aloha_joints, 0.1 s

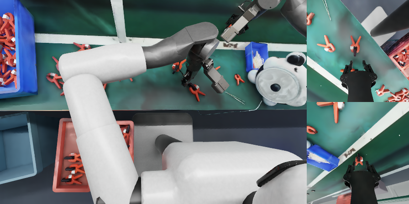R joints 93 28 -107 -61 -5 -15 72, 566 -239 90, 15 -9 -98, 66 75 3, 41. L joints -78 22 89 -96 -6 29 -78, 326 -31 73, -14 -19 -97, -72 70 -3, 40. Camera 150 195 718, 13 -10 -99, -2 -99 10
[-1.358, 0.386, 1.556, -1.681, -0.103, 0.501, -1.361, 0.56, 1.628, 0.493, -1.859, -1.058, -0.086, -0.270, 1.250, 0.56]

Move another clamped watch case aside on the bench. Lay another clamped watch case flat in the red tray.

[-1.454, 0.337, 1.657, -1.643, -0.194, 0.486, -1.309, 0.56, 1.651, 0.477, -1.919, -1.036, -0.050, -0.292, 1.228, 0.56]
